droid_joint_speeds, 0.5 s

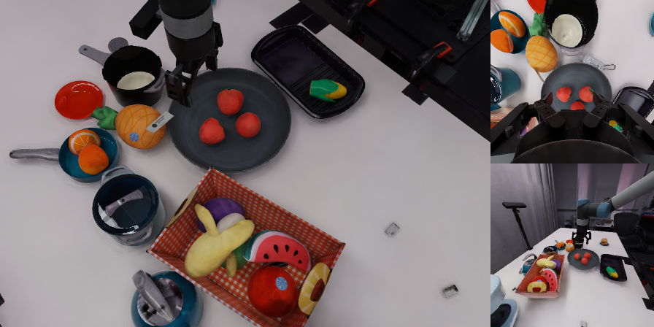R joints -201 -61 95 -124 -90 49, 634 -99 128, 0 0 -100, -94 -35 0, 85. Camera 884 314 753, -29 -34 -89, -75 66 0

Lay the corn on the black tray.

[-0.03, 0.41, -0.76, 0.36, 0.00, 0.17, 0.00]
